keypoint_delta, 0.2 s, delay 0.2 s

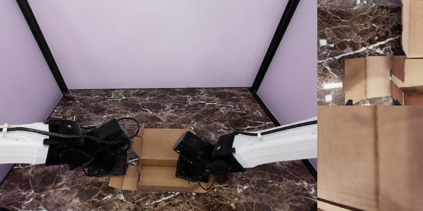R 78 564 289, -30 90 30, 93 34 -10, 0. L -135 495 273, 17 93 34, 98 -18 -3, 43. Camera 580, -1 65 76, 100 1 0

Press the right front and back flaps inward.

R499509501500500500500500500 L500493504516492501508500505
